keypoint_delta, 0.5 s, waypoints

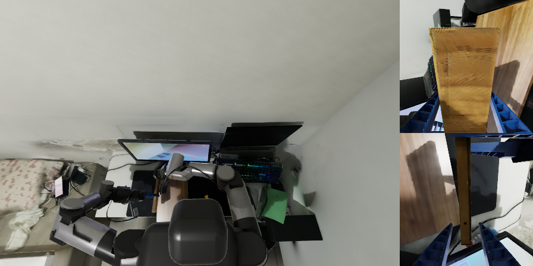R -258 1068 270, -47 88 1, -88 -47 1, 39. L -271 1082 159, 88 47 -1, -47 88 0, 65. Camera 1239, 0 87 49, 100 0 0

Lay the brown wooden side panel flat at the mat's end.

R519477506504501499496498500 L499500499520465503482535503
